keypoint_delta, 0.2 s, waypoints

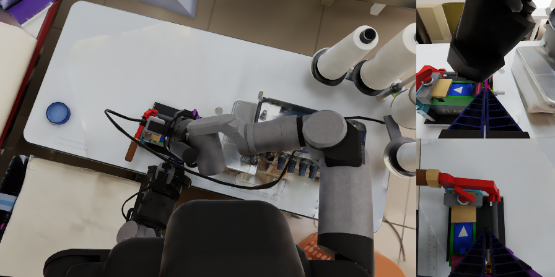R -109 1038 228, -44 83 34, 30 -22 93, 9. L -80 1028 152, 30 31 90, 95 0 -32, 5. Camera 1159, 0 98 18, 100 0 0

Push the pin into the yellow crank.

R503499500503498509498502492 L501502501496501501505501498
